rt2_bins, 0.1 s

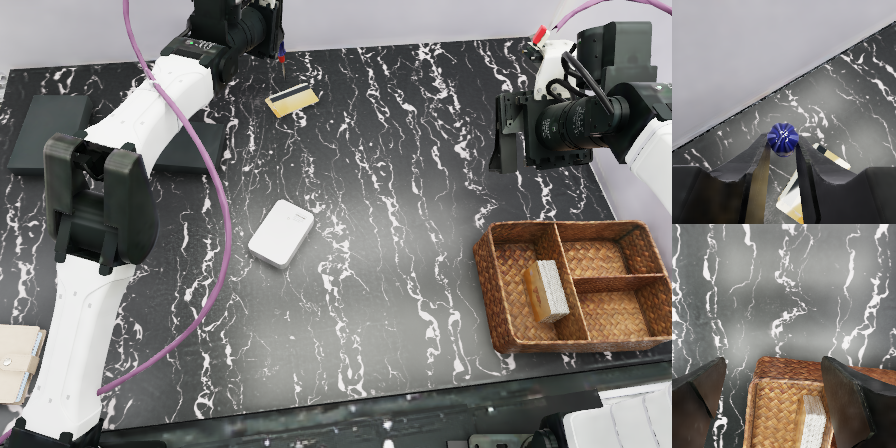R 391 -284 175, 56 10 -82, 17 -99 0, 72. L 678 80 142, 86 -41 -32, -43 -90 1, 19. Camera 3 18 708, 46 -6 -89, -2 -100 6

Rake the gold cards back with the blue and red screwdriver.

0 128 128 128 128 128 128 51 120 125 129 129 131 126 255
